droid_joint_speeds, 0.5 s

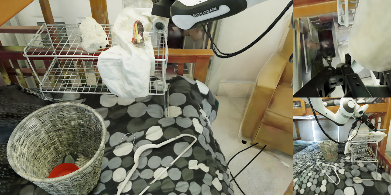R joints 17 22 -30 -93 -27 156 65, 801 -166 461, 61 -45 -65, 72 67 20, 36. Camera 126 575 807, 56 -53 -64, -69 -73 0

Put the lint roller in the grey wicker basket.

[-0.01, 0.00, 0.01, -0.01, 0.01, 0.02, -0.01, 1.00]
